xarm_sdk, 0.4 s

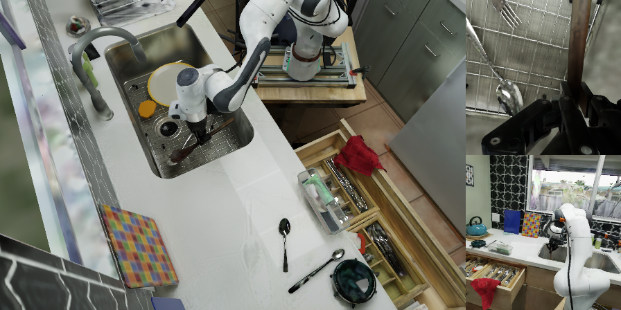R 478 -459 227, 10 4 -99, 75 65 10, 14. Camera 1115 -334 1382, -45 0 -89, -1 100 0
arm.set_servo_cartesian([478.3, -459.2, 226.8, 174.0, 1.8, 130.7])
arm.set_gripper_position(140)

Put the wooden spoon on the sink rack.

arm.set_servo_cartesian([478.7, -472.7, 153.7, 174.1, 1.1, 132.8])
arm.set_gripper_position(0)
